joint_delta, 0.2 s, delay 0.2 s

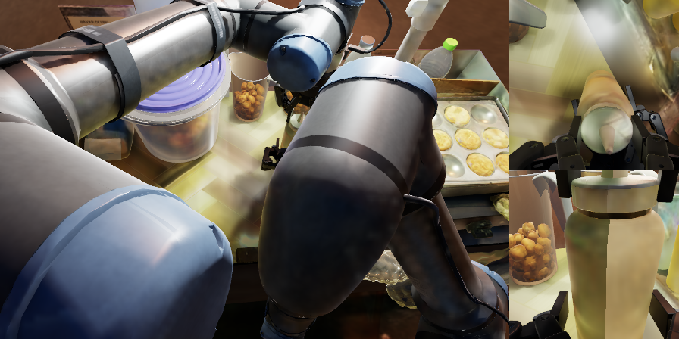R joints -27 -134 -143 54 27 39, 511 -103 84, 94 -10 -32, -10 -99 0, 72. L joints -117 -113 -85 -72 90 -6, 509 -103 182, 0 0 -100, -36 -93 0, 46. Camera 56 24 743, 50 -4 -87, 2 -100 6

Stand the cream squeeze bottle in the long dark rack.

R500500500500500500460 L500499502496500500460
